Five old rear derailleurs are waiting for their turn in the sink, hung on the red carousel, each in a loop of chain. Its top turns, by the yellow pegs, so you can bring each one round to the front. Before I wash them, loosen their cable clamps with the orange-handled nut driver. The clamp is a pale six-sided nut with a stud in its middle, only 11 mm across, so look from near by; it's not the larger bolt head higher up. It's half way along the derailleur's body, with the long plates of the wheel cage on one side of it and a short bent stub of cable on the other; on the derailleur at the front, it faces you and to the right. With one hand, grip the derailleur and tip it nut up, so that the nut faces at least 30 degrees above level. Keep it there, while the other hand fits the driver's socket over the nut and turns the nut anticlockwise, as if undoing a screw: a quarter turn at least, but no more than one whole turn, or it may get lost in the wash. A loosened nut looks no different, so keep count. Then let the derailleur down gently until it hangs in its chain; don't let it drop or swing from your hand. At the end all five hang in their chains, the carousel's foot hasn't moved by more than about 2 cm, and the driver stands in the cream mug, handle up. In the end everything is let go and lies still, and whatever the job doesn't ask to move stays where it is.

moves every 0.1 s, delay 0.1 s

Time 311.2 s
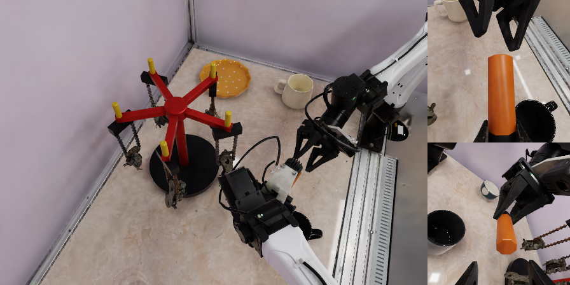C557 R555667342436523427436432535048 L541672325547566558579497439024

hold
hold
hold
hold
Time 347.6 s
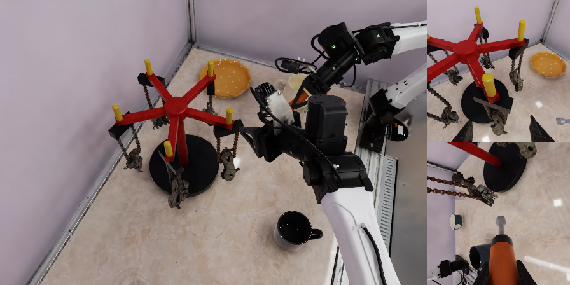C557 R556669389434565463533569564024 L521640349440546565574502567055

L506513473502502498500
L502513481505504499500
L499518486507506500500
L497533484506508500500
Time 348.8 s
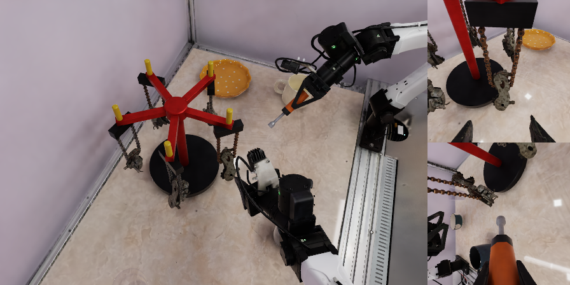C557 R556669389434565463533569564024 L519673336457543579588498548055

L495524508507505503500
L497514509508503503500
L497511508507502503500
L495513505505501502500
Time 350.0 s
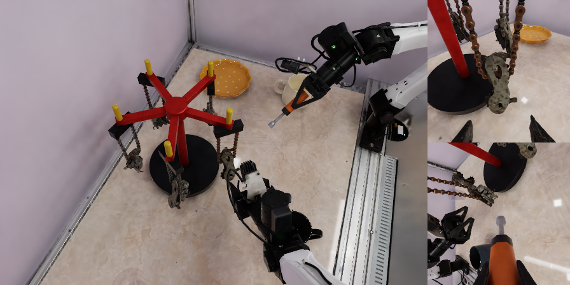C557 R556669389434565463533569564024 L517689341463537585591498541055

L497506496
L497504495
L497505495
L497505495
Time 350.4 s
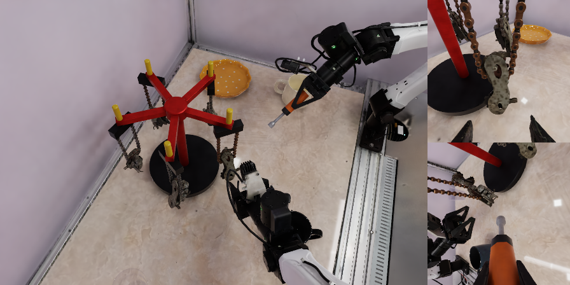C557 R556669389434565463533569564024 L517689342463537585591497541055

L497504496
L497502498
L498501499
hold
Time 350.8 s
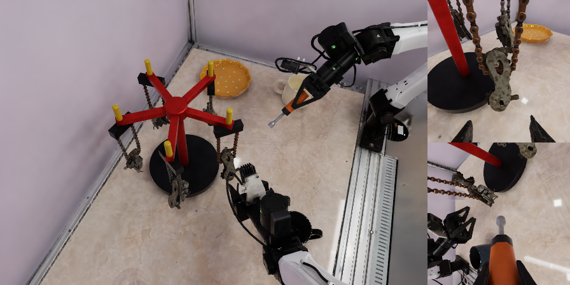C557 R556669389434565463533569564024 L517690341463536585591497541055

hold
hold
hold
hold
hold
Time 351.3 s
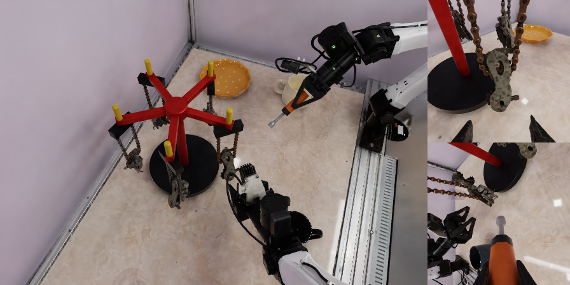C557 R556669389434565463533569564024 L517690341462536585591497541055

L495504511500497500506
L492507522500495500506
L492506523500495500500
L492497526503496500500
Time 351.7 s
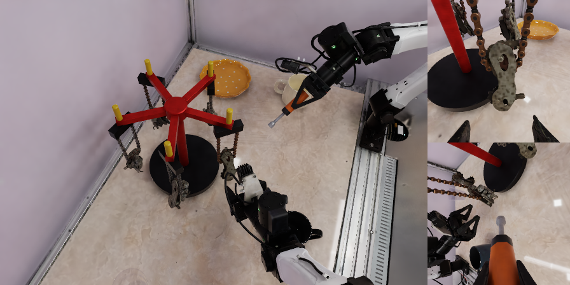C557 R556669389434565463533569564024 L515695343459539583590499544060

L494490524504497500500
L495489526505497500500
L497492522504498500500
L499494518503499499500
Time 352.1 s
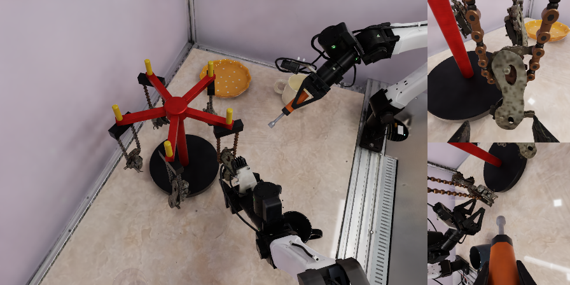C557 R556669389434565463533569564024 L512696348456538581588500548060

L500493516503499499500
L499490517504500499500
L499491517504500499500
L500494516503500498500
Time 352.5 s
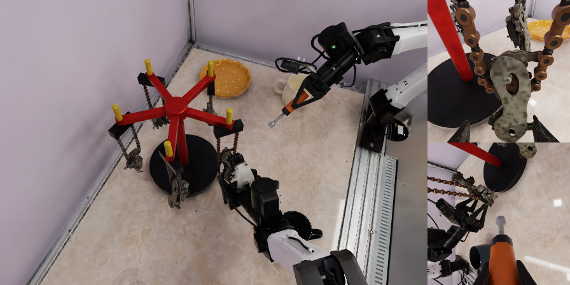C557 R556669389434565463533569564024 L510697351455538581587501549060

L499494515503500498500
L500492513503500498500
L501492510503500498500
L501492508503500498500
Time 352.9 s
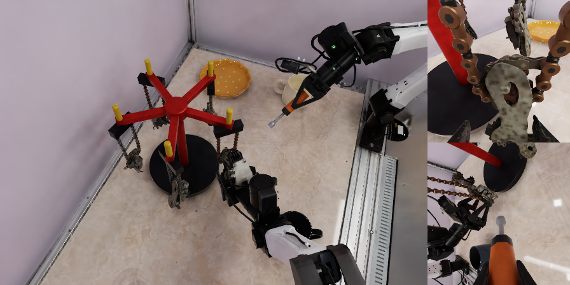C557 R556669389434565463533569564024 L509698354455537581587501549060

L502492507503500498500
L502492507503500498500
L502492507503500498500
L502493506
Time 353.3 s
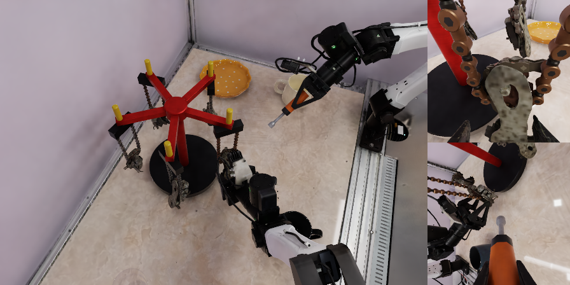C557 R556669389434565463533569564024 L509697354454537581587500549060

L502496504
L503500502
L503502501
L503503500
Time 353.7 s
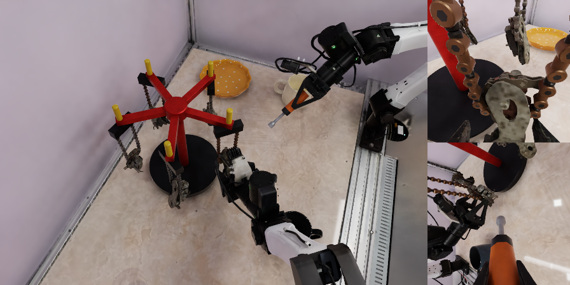C557 R556669389434565463533569564024 L509695355454535582587498549060

L502502500
hold
hold
hold
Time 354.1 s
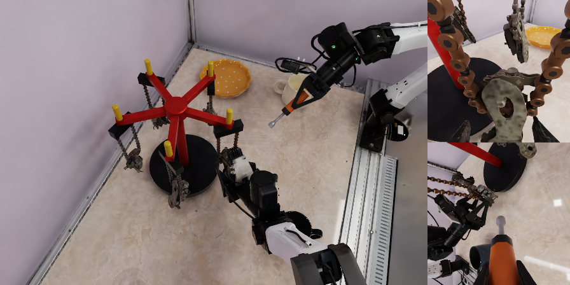C557 R556669389434565463533569564024 L510696356455536582587498549060

L500500500500501501460
L500500500500501501460
L500500500500501500460
L499500500500500501465
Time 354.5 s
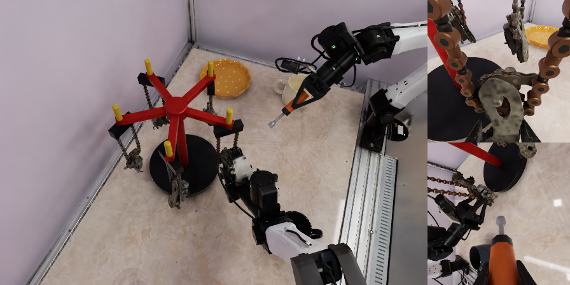C557 R556669389434565463533569564024 L510696356455536582587498549036

L499500500500500500465
L499500500500500501465
R495502498 L503499502503500495490
R490505495500499500490 L506498503506500489490
R485507493500498500490 L509496505509500483490
R480505493 L512495507511500480490
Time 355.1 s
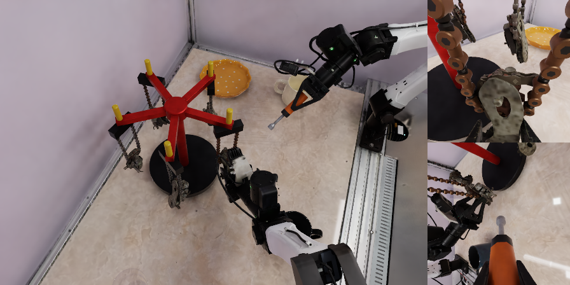C557 R555671389436567463534568565024 L510696356456536582587494549036

R478500493500498503490 L514495508512500478490
R477496493500498505490 L515494508513501477490
R475493493500499506490 L516492509513501476490
R474489492500498508490 L517492509514501476490
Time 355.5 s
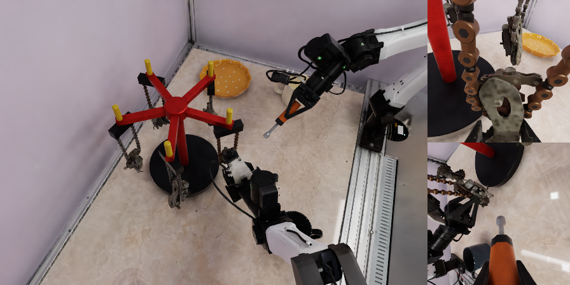C557 R552677386440570461536566566024 L512696357461536585583475549036

R477484494500499508490 L514492508511501482490
R477483495500499509490 L515492508511501483490
R478483496500500508490 L514492508510502484490
R479485496500499508490 L514492508510502485490
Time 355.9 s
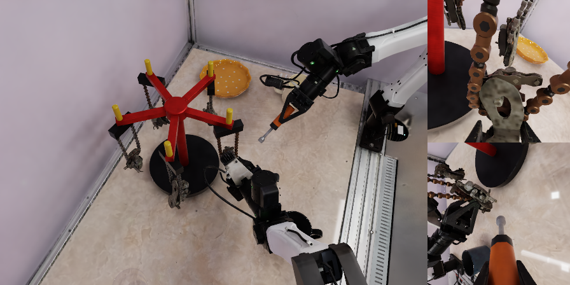C557 R548679385441570460534567566024 L514695358466535587577458547036

R482485497500500507490 L512492507508502488490
R483484497500500507490 L512493507508502489490
R482483496500500507490 L513492507508502489490
R481484496500500507490 L514492507509502488490
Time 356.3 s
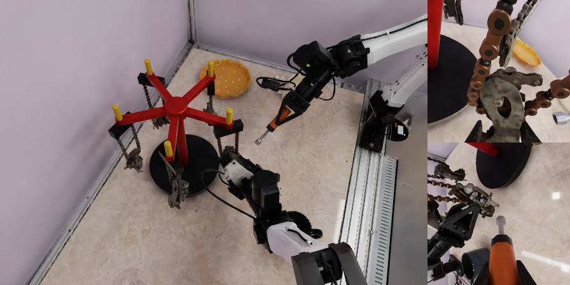C557 R546680383441570460533567567024 L515695359468533589573448545036

R480486496500500507490 L514492507509503487490
R483486498500500507490 L513493507508503489490
R485484499500500507490 L512493506506503492490
R487481500500501507490 L510494505505503494490
